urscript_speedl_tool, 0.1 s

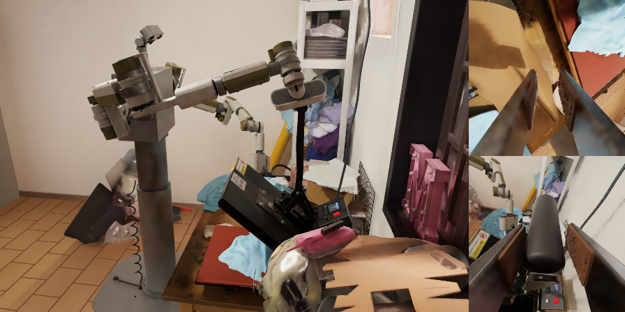R 216 246 1144, 25 40 88, 95 -27 -14, 42. L 113 718 1496, -2 89 -45, -52 -40 -76, 22. Camera 905, 0 34 94, 100 0 0

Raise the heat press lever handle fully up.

speedl(in_tool([0.000, 0.022, 0.004, 0.00, -0.06, 0.11]), a=5) # right
rq_move(133) # right
speedl(in_tool([0.000, 0.000, 0.000, 0.00, 0.00, 0.00]), a=5) # left
rq_move(188) # left
